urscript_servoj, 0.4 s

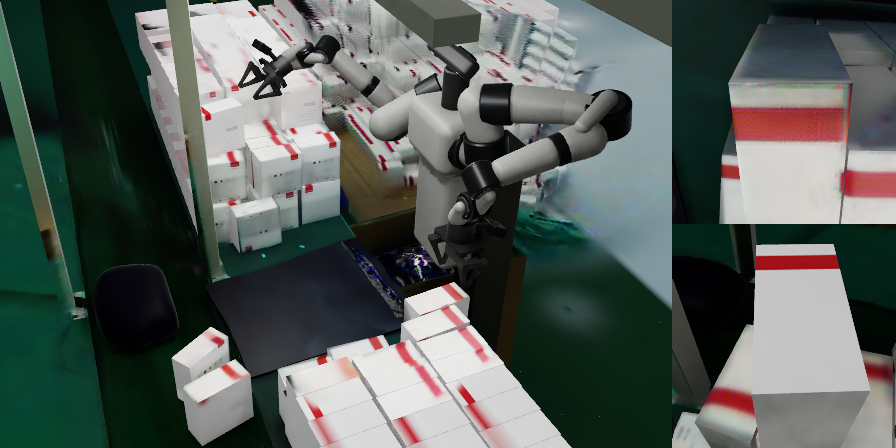R joints 35 56 89 -115 47 53 -64, 337 -544 429, 89 20 -41, 22 -97 0, 89. L joints -85 132 -92 -149 -67 -65 -32, 104 280 327, 5 0 -100, -11 99 -1, 89. Camera 785 1440 1354, -28 -78 -56, -94 33 0
servoj([0.6138, 0.9752, 1.5560, -2.0005, 0.8223, 0.9304, -1.1166]) # right
rq_move(4) # right
servoj([-1.4770, 2.3083, -1.6026, -2.6050, -1.1628, -1.1424, -0.5669]) # left
rq_move(3) # left

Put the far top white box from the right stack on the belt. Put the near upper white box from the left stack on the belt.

servoj([0.6082, 1.0408, 1.4041, -1.9192, 0.7889, 0.8348, -1.1115]) # right
rq_move(0) # right
servoj([-1.8978, 2.4687, -2.0687, -2.5799, -1.6199, -1.1421, -0.4207]) # left
rq_move(0) # left
